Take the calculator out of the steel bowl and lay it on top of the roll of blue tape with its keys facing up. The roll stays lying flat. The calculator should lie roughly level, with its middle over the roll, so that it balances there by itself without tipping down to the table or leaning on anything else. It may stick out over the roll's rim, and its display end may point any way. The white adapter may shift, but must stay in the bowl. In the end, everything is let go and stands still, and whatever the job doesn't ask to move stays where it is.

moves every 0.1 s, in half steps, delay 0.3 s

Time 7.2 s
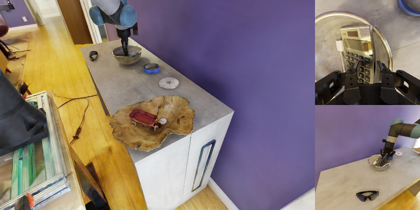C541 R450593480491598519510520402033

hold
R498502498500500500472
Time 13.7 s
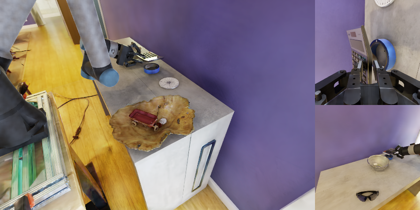C541 R478589453572551546457586472020

hold
R500512500
R500524500
R500530502
R502538502
R502542504
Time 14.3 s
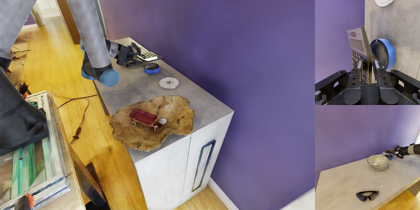C541 R478590453572551547457586472020

R502540504
R502540502
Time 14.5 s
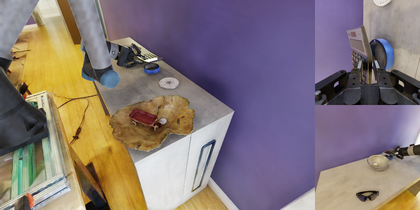C541 R478592453572551547457586472020

R500540502
R500534500
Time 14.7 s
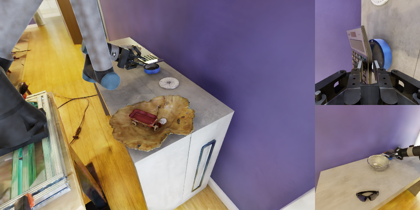C541 R478595453572551547457586472020

R500528500
R500520500500500500514
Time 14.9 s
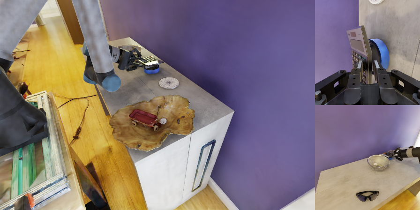C541 R478597453572551547457586472020

R500512500500500500513
R500506500500500500513
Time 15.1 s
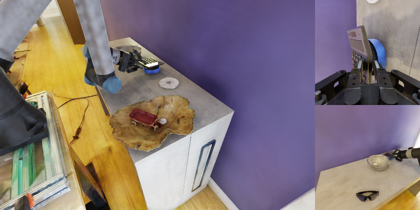C541 R478599453572551547457586472020

R500504500500500500513
R500502500500500500512
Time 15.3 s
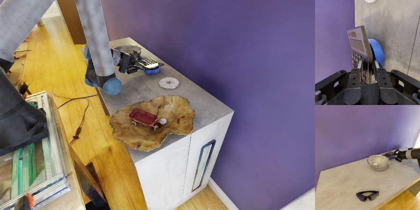C541 R478600453572551547457586472020

hold
hold
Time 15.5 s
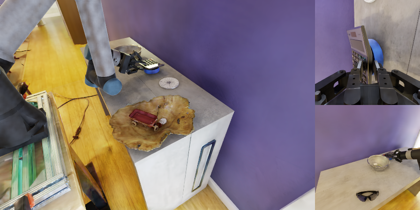C541 R478600453572551547457586472033

hold
hold
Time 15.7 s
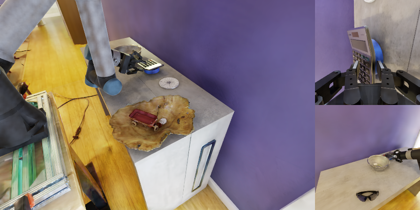C541 R478601453572551547457586472033

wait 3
R500504500
R500510500
R492508496
R484504489
R477496485
R471490481
